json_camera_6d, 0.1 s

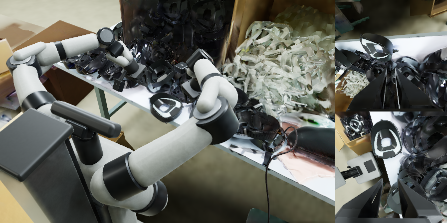R 88 -48 1044, -19 50 85, 76 -47 45, 36. L -97 -117 1150, 43 55 71, -68 -33 66, 20. Camera 843, 0 -71 -70
{"right": {"position": [0.088, -0.048, 1.044], "rotation": [-0.618, -0.732, 0.288, 0.762, -0.468, 0.447], "gripper": 0.036}, "left": {"position": [-0.097, -0.117, 1.150], "rotation": [-0.598, 0.766, -0.235, -0.677, -0.326, 0.659], "gripper": 0.020}}

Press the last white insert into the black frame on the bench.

{"right": {"position": [0.085, -0.047, 1.043], "rotation": [-0.618, -0.733, 0.285, 0.760, -0.463, 0.457], "gripper": 0.036}, "left": {"position": [-0.101, -0.117, 1.146], "rotation": [-0.602, 0.762, -0.238, -0.675, -0.327, 0.661], "gripper": 0.021}}
